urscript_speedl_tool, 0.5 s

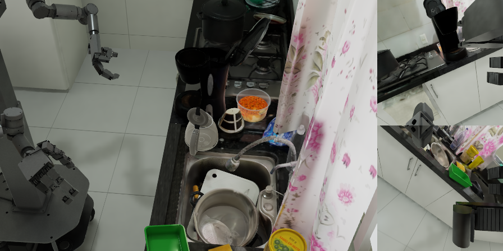R -428 1262 1069, 67 73 13, -10 -8 99, 123, tips -60 -29 152, -102 -168 146, -78 -190 142, -5 -90 64. L -360 1355 1910, 83 48 29, 28 8 -96, 122, tips -61 50 146, -92 188 127, -71 214 122, -11 105 32. Base. Head 0 48. Camera 1516, 0 68 73, 100 0 0

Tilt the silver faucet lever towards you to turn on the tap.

speedl(in_tool([-0.016, -0.019, -0.002, 0.01, 0.03, 0.03]), a=5) # right
rq_move(2) # right
set_thumb([0.000, 0.000, 0.000]) # right
set_index([0.000, 0.000, 0.000]) # right
set_middle([0.000, 0.000, 0.000]) # right
set_ring([0.000, 0.000, 0.000]) # right
speedl(in_tool([-0.048, 0.003, 0.027, 0.00, 0.00, 0.00]), a=5) # left
rq_move(10) # left
set_thumb([0.000, 0.000, 0.000]) # left
set_index([0.000, 0.000, 0.000]) # left
set_middle([0.000, 0.000, 0.000]) # left
set_ring([0.000, 0.000, 0.000]) # left
set_base([0.000, 0.000, 0.000])
set_head([0.00, 0.00])
